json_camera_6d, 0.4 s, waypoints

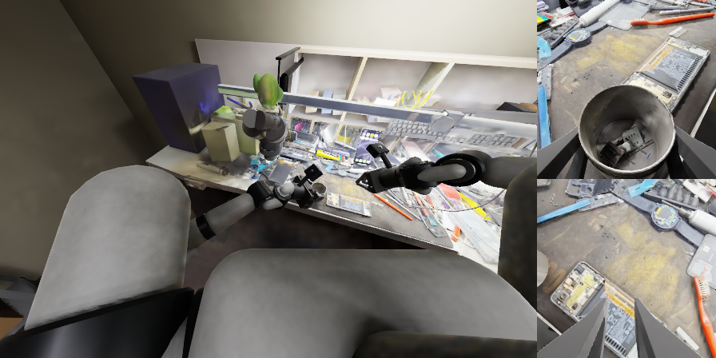R 324 10 522, -20 13 97, 95 -23 23, 22. L 182 49 564, 86 7 51, 33 69 -65, 56. Base. Camera 490, 2 -69 -72
{"right": {"position": [0.324, 0.010, 0.522], "rotation": [-0.255, -0.964, 0.072, 0.945, -0.233, 0.230], "gripper": 0.022}, "left": {"position": [0.182, 0.049, 0.564], "rotation": [0.397, -0.722, -0.567, 0.328, 0.688, -0.648], "gripper": 0.056}, "base": [0.000, 0.000, 0.000]}

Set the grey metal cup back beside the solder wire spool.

{"right": {"position": [0.324, 0.010, 0.522], "rotation": [-0.255, -0.964, 0.071, 0.945, -0.233, 0.229], "gripper": 0.022}, "left": {"position": [0.176, 0.041, 0.558], "rotation": [0.400, -0.721, -0.566, 0.335, 0.689, -0.642], "gripper": 0.051}, "base": [0.000, 0.000, 0.000]}
